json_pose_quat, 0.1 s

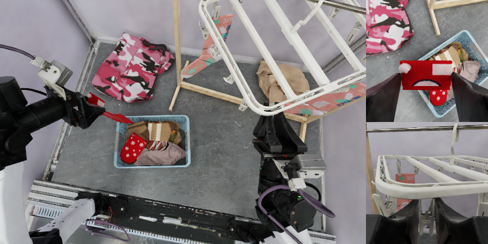R 332 -172 447, 84 16 52, 17 -98 1, 19. L 311 287 340, 74 -43 -53, -40 -90 17, 67. Camera 149 0 858, 28 5 -96, 17 -99 0
{"right": {"position": [0.332, -0.172, 0.447], "rotation": [0.073, -0.490, -0.048, -0.867], "gripper": 0.019}, "left": {"position": [0.311, 0.287, 0.340], "rotation": [0.174, 0.862, -0.139, 0.454], "gripper": 0.067}}

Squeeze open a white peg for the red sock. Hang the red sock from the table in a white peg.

{"right": {"gripper": 0.006}, "left": {"position": [0.327, 0.192, 0.365], "rotation": [0.295, 0.750, -0.194, 0.559], "gripper": 0.055}}
